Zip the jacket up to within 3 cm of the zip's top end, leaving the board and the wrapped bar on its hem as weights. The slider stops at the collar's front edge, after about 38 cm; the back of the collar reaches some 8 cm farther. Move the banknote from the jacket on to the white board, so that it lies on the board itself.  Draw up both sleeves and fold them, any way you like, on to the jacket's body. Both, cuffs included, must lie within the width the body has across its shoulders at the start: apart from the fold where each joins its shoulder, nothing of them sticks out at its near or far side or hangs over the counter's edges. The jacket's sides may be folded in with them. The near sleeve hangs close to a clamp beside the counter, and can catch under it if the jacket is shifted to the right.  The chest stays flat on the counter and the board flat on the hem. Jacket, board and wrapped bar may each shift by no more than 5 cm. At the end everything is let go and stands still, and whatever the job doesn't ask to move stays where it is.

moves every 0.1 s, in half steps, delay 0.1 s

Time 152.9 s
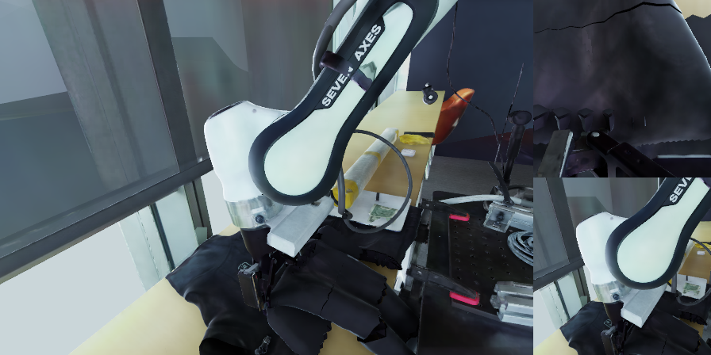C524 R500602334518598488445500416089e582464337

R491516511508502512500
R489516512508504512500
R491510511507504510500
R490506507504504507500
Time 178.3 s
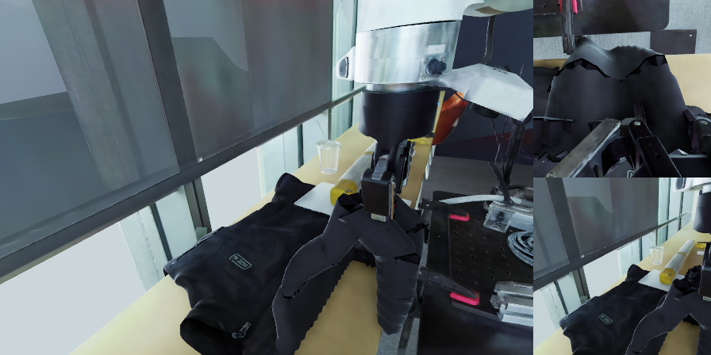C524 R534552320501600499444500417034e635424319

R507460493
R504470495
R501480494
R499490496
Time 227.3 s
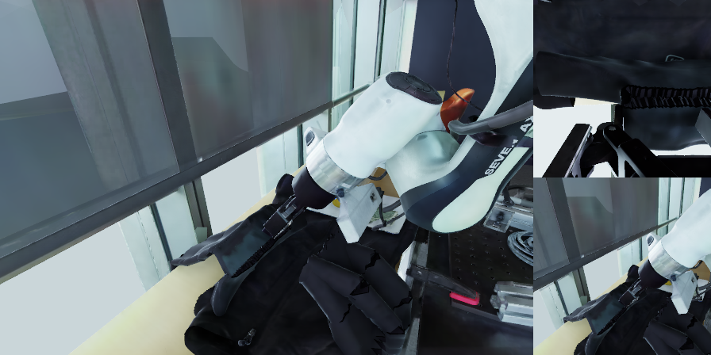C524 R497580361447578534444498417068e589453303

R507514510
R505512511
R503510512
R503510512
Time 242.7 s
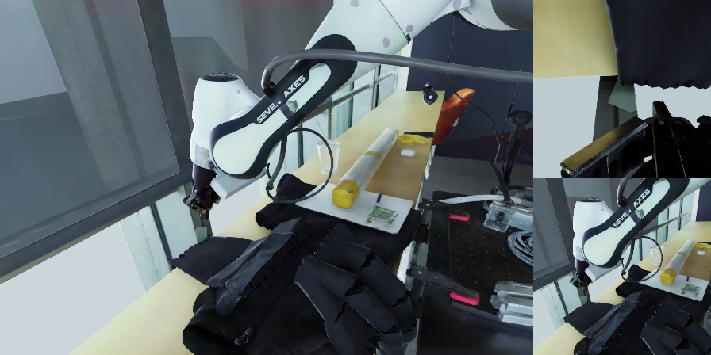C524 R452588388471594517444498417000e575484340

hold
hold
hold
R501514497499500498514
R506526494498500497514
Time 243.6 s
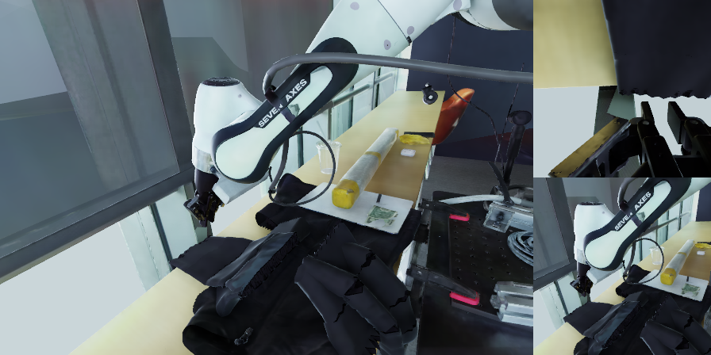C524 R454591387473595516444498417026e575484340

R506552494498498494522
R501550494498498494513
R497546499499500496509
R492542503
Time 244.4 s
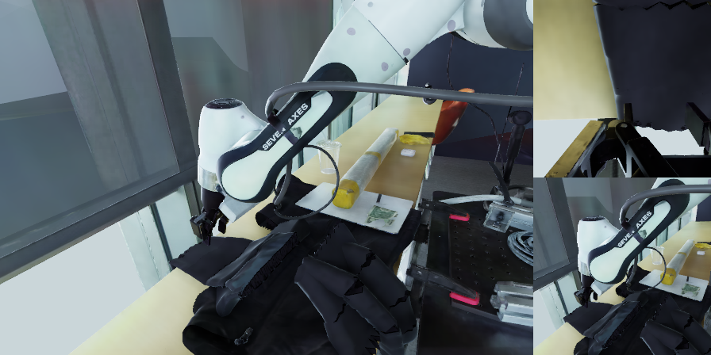C524 R457602384477596515445499417053e573489340

R479532509
R481530511
R481530511
R482530512
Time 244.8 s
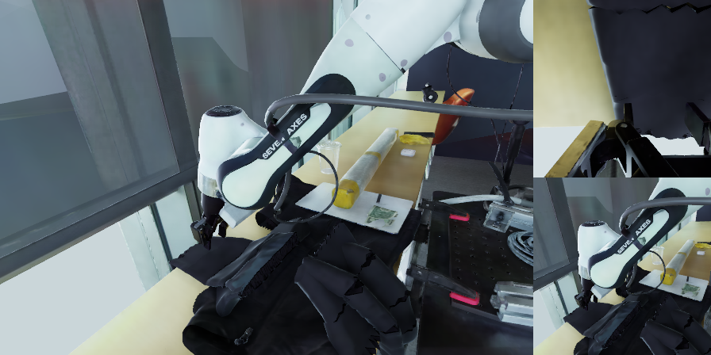C524 R457605384477596515445500417053e573492340

R482524512
R483520511
R484514513
R486512512
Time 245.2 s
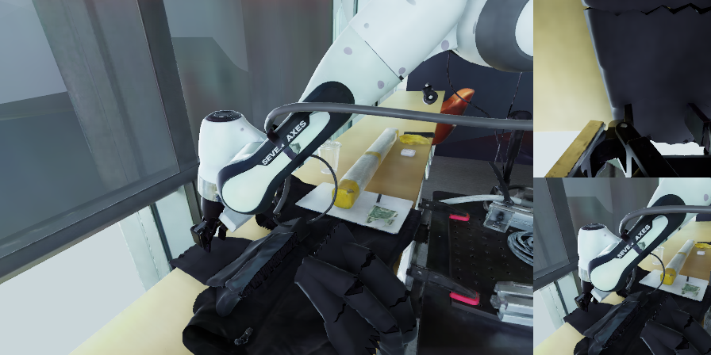C524 R456607384477596515445500417053e573494340

R486512512
R486512512
R486508512
R482498509
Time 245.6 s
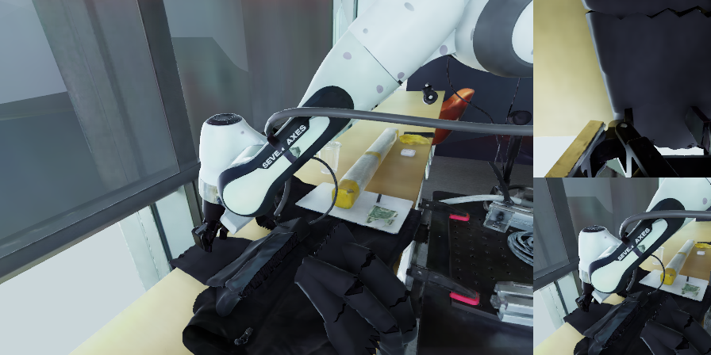C524 R457610385478596515444500417053e573496341

R480488506
R482482502
R487482499
R496490498
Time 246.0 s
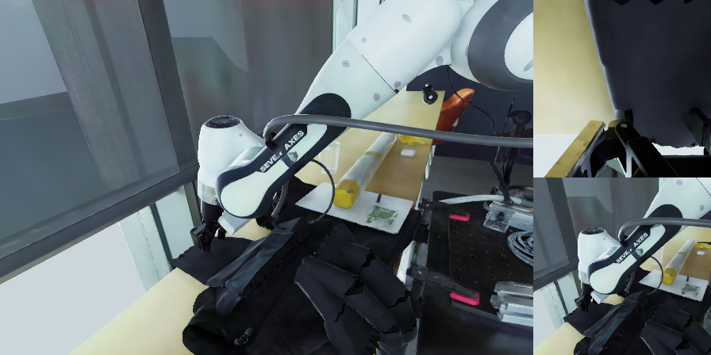C524 R455609386476596515444500417053e573499341

hold
R505502497
R505502497
R505502497
R505502497
R505502497
R503500498
R503500498
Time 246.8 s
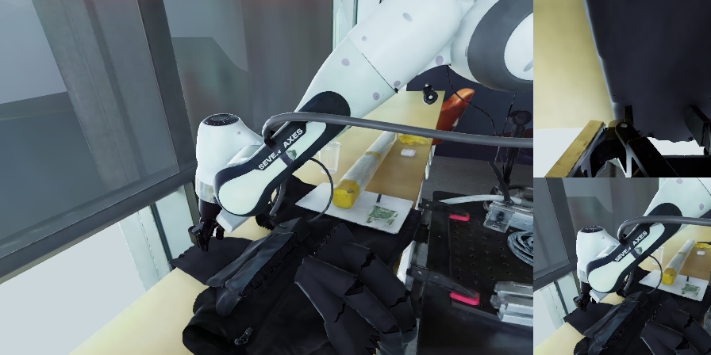C524 R454608386476596515444500417053e573499341

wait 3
R500496500
R500496500
R501500502
R501504504499500498500
R502506506
R501510509499498496500
R501510509
R498508508
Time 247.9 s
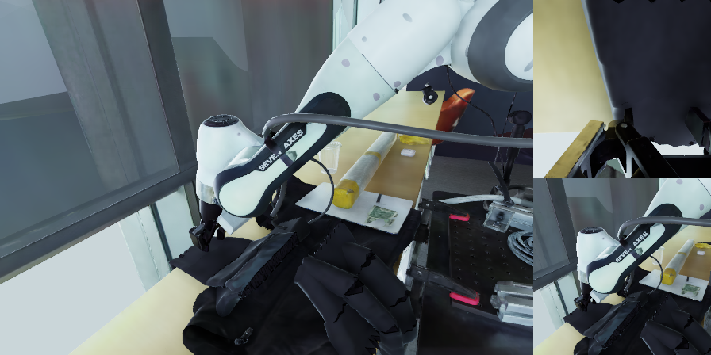C524 R455609386477596515445500417053e573499341

R494506509
R494506509
R491504508
R488502508
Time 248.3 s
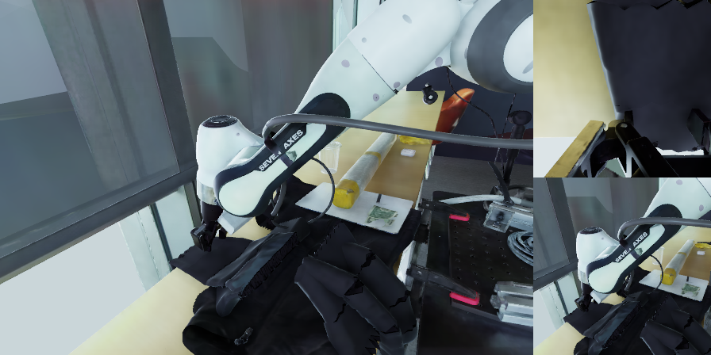C524 R456610386479597515444501417053e573500341

R489500505
R491498501
R494498499
R498498497
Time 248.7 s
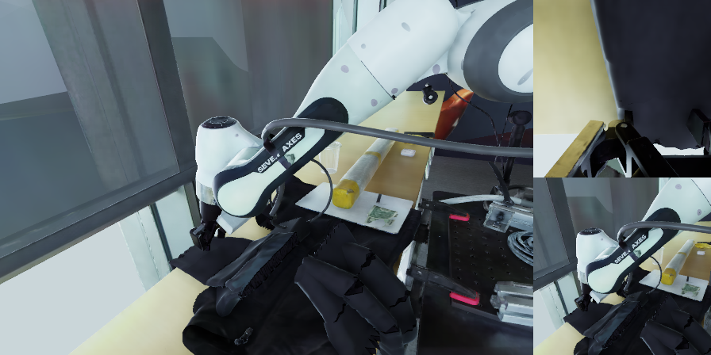C524 R455610387478596515445501417053e573502342

R501498497
hold
hold
hold
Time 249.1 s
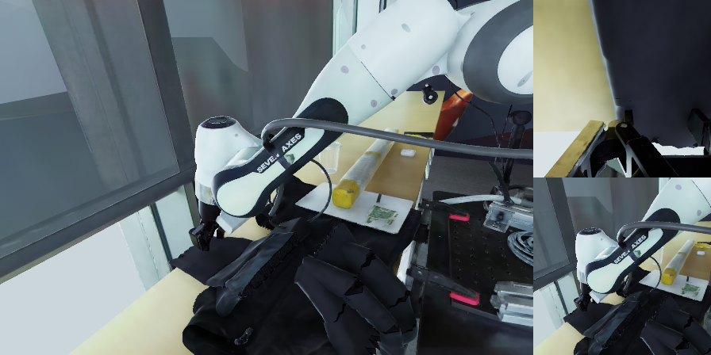C524 R454610387478596515445501416053e573502342

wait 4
R503502498
R503506498
R503506498500502500460
R503506498500502500460
R503504498500502500460
R501504497500500500460
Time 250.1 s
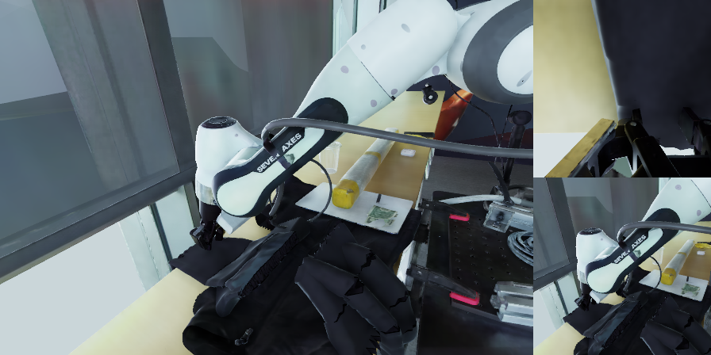C524 R455610387478596515445501416033e573502342

R499504496500500500467
R499504496500500500469
R499504496500500500469
R499504496500500500469
R499504496
R499504496
R499504496
R499504496
R499504496
R499504496
R499504496
R499504496
R499504496
R499504496
R499504496
R499504496
R499504496
R499504496
R499504496
R499504496
R499504496
R501498494
R501492494501500502490
R503486493
R503480493
R504474492
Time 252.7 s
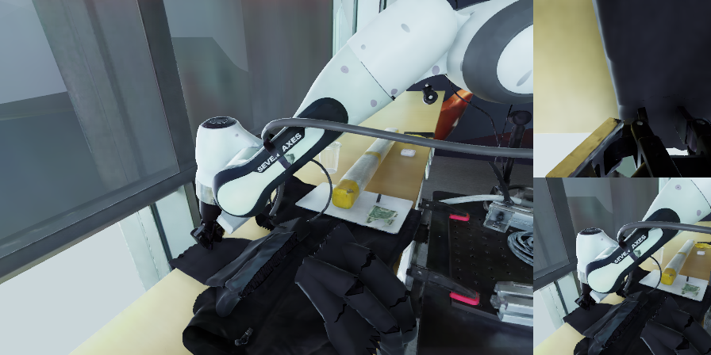C524 R455610387478596515445501416031e573502342

R506468494
R506462494502502503490
R505458497
R506452498
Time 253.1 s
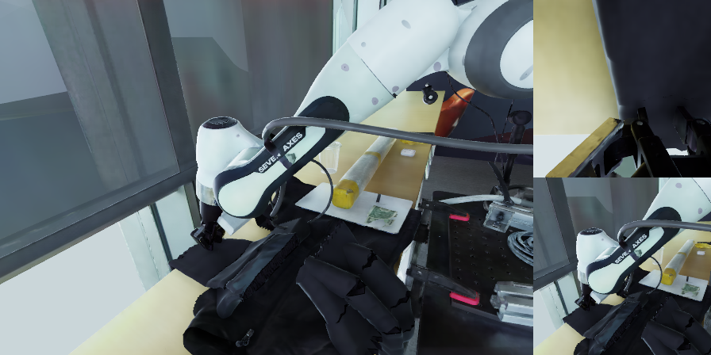C524 R455610386478596515446500416031e573501342

R506448501
R505450504
R505456504
R506464506
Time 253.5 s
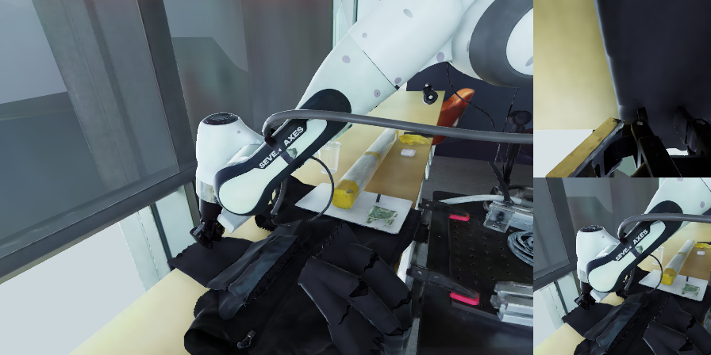C524 R455607385477596515446500416031e573498341

R504468507
R504470507
R503470508
R503472508
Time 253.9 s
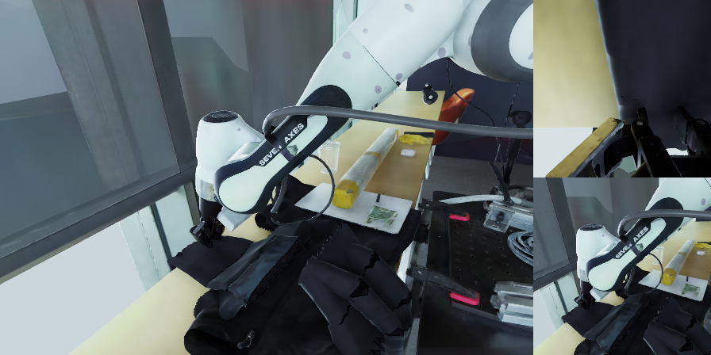C524 R455607385477596515446500416031e573496341

R504478507
R504488507
R504498507
R504506507
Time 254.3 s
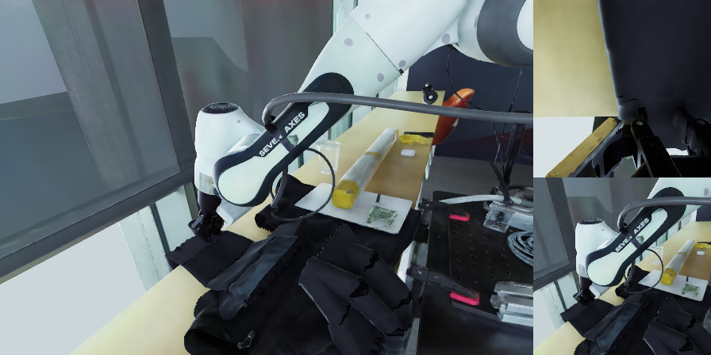C524 R455602385476596516446500416031e573493340

R503508508
R503508508
R503508508
R503506508
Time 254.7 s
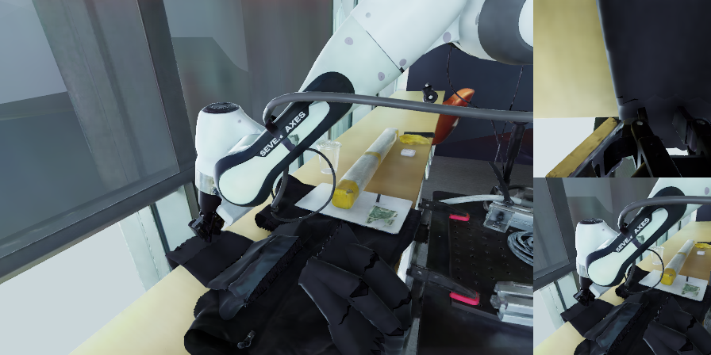C524 R455603385476596516445500417031e573492340

R501506509
R501506509
R500506507
R500506507
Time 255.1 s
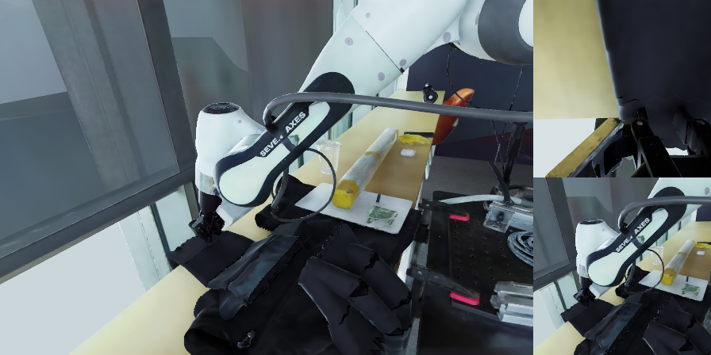C524 R456603385476596516444500417031e573492340

R500504507
R499502506
R497500507
R496500505
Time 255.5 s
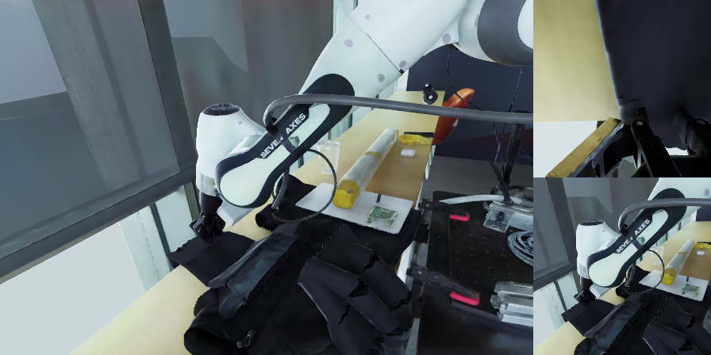C524 R456604385477596516444500417031e573492340

R496498505
R496484505
R498470504
R499458503
R502448499501496502490
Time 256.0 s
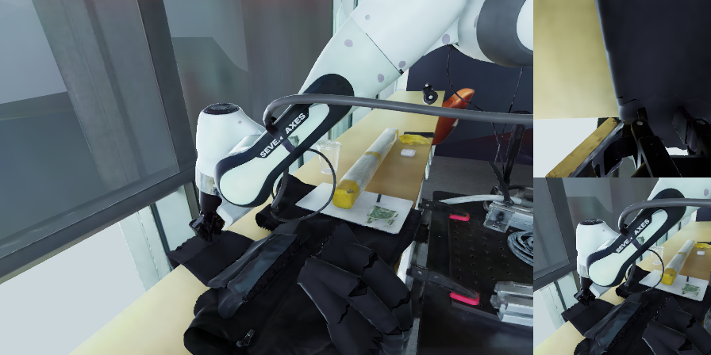C524 R455603386476596516444500417031e573492340

R505440497
R508436494
R515438490
R520438487
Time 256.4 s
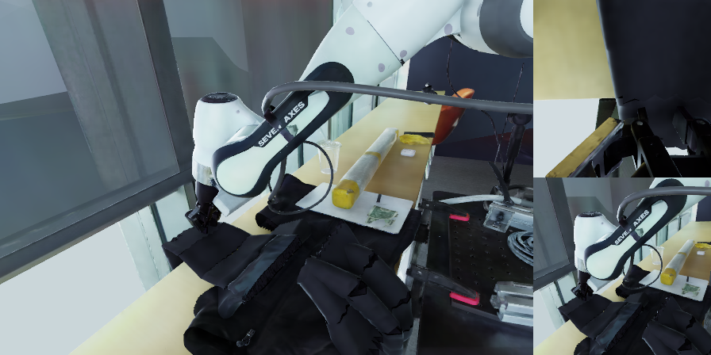C524 R453597387474595518444500417031e573490340

R523438485
R527438482
R529434478498498497490
R534432475
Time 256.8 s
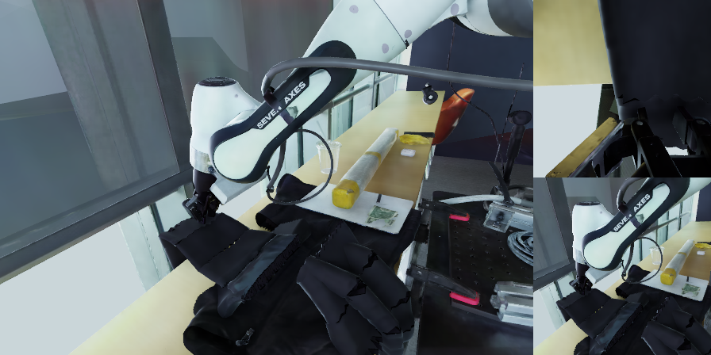C524 R453590388474595518444500417031e574485340

R536430471
R539428469499496498490
R541428468
R543428467
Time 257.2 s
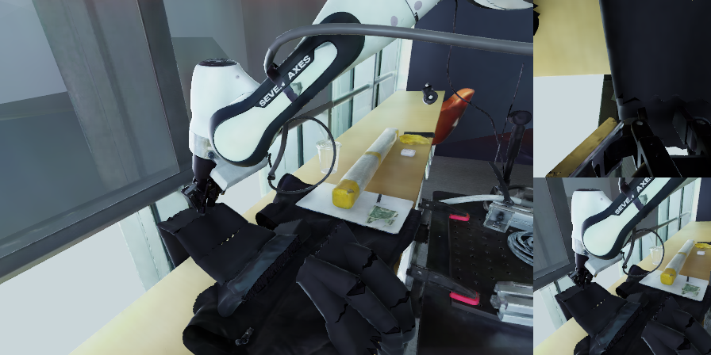C524 R455581387473595518444500417031e577477339

R543428467
R541428468
R538444470
R533462473
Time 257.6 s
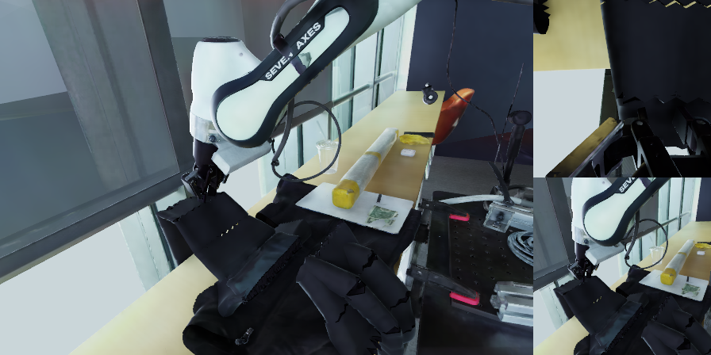C524 R457572386473595518444500417031e579470338

R528476474
R523486477
R523488480
R521486481
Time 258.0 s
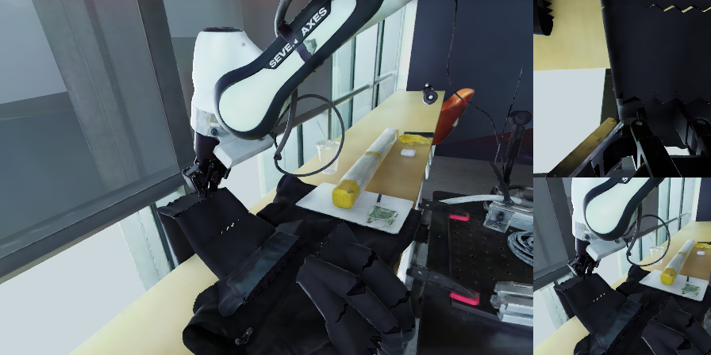C524 R459571385473595518444500417031e581466337

R518486483
R514490486
R509498489
R504504492
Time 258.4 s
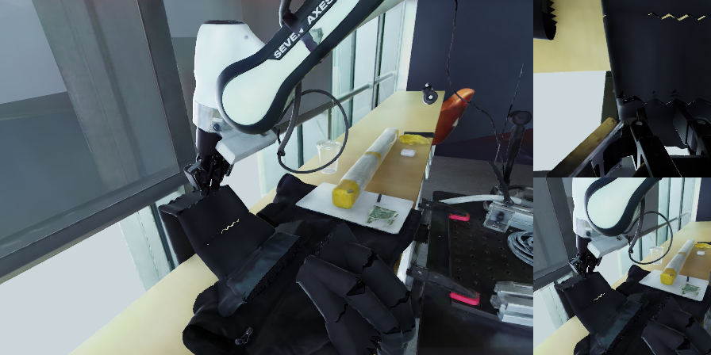C524 R460569383474595517444500417031e582464337

R501506497
R496506501
R494502502
R492502503
